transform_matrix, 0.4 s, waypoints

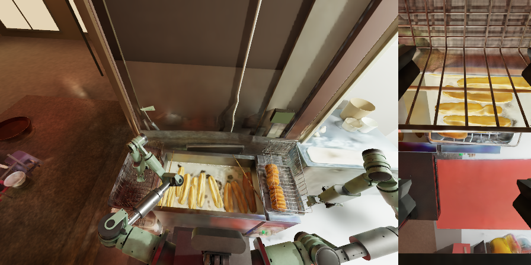R 208 -515 558, -1 3 -100, 2 -100 -3, 75. L 401 454 317, -1 0 -100, 100 0 -1, 75. Camera -71 62 1357, 66 3 -75, 8 -100 2
right matrix: 1.000 0.020 -0.006 0.208 0.020 -0.999 0.028 -0.515 -0.005 -0.028 -1.000 0.558; gripper: 0.075
left matrix: -0.002 1.000 -0.008 0.401 1.000 0.002 0.001 0.454 0.001 -0.008 -1.000 0.317; gripper: 0.075

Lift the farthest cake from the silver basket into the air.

right matrix: 0.896 0.442 -0.034 0.341 0.441 -0.881 0.173 -0.474 0.047 -0.170 -0.984 0.590
left matrix: -0.004 1.000 -0.010 0.401 1.000 0.004 0.001 0.456 0.001 -0.010 -1.000 0.315
